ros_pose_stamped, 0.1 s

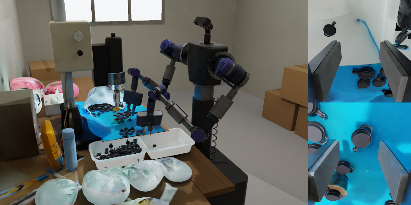R 447 -183 139, 20 14 -97, -57 82 -1, 36. L 427 145 130, 0 -33 -95, 99 -10 4, 36. Camera 935 1678 930, -32 -88 -34, -94 34 0
right_pose: {position: {x: 0.4474, y: -0.1834, z: 0.1392}, orientation: {x: -0.298, y: 0.947, z: 0.034, w: 0.118}}
right_gripper: {position: 0.0356}
left_pose: {position: {x: 0.4273, y: 0.1453, z: 0.1302}, orientation: {x: 0.734, y: 0.658, z: -0.109, w: 0.125}}
left_gripper: {position: 0.0365}

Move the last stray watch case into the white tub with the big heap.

right_pose: {position: {x: 0.4474, y: -0.1833, z: 0.1392}, orientation: {x: -0.298, y: 0.947, z: 0.033, w: 0.117}}
right_gripper: {position: 0.0351}
left_pose: {position: {x: 0.3758, y: 0.1481, z: 0.1360}, orientation: {x: 0.754, y: 0.633, z: -0.131, w: 0.116}}
left_gripper: {position: 0.0349}
